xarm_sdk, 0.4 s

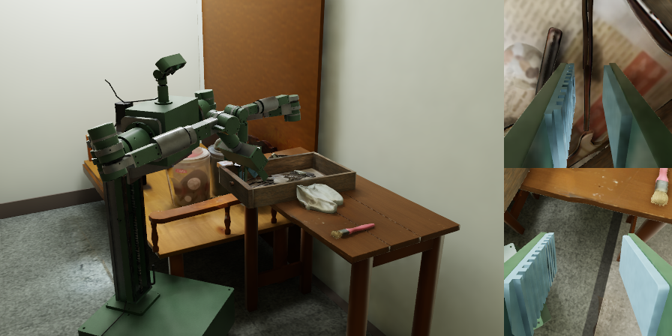R 454 -200 236, 29 57 -77, 89 -45 0, 39. L 231 226 35, -1 1 -100, -100 6 1, 17. Camera 944 -1614 804, -32 88 -34, 94 34 0
right.set_servo_cartesian([454.0, -200.2, 235.7, 179.8, -40.0, 63.4])
right.set_gripper_position(381)
left.set_servo_cartesian([231.2, 225.9, 35.1, 179.7, 0.3, -93.4])
left.set_gripper_position(166)

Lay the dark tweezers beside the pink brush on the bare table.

right.set_servo_cartesian([454.0, -200.1, 235.6, 179.8, -40.0, 63.4])
right.set_gripper_position(375)
left.set_servo_cartesian([231.7, 224.8, 31.4, 179.6, 0.3, -93.9])
left.set_gripper_position(158)
